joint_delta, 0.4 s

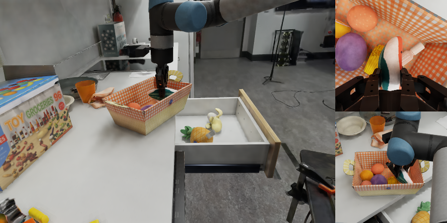R joints -207 -59 75 -106 -88 -42, 683 -192 273, 2 4 -100, 26 -97 -4, 27. Camera 379 456 557, 36 -81 -45, -92 -39 -4

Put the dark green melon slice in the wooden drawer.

R453422482595495453473
